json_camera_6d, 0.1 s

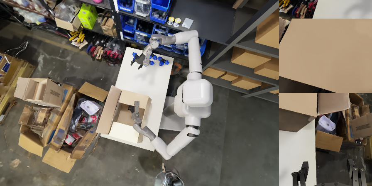R -37 -233 1215, -59 62 52, -79 -32 -52, 72. L -76 111 1339, -24 -55 80, 95 1 30, 0. Camera 1588, 0 -23 -97
{"right": {"position": [-0.037, -0.233, 1.215], "rotation": [0.154, 0.717, -0.680, -0.794, -0.320, -0.517], "gripper": 0.072}, "left": {"position": [-0.076, 0.111, 1.339], "rotation": [0.174, -0.832, -0.526, 0.954, 0.010, 0.299], "gripper": 0.000}}

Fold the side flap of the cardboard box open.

{"right": {"position": [-0.037, -0.233, 1.215], "rotation": [0.153, 0.717, -0.680, -0.794, -0.320, -0.516], "gripper": 0.072}, "left": {"position": [-0.074, 0.101, 1.324], "rotation": [0.177, -0.828, -0.532, 0.954, 0.011, 0.301], "gripper": 0.000}}
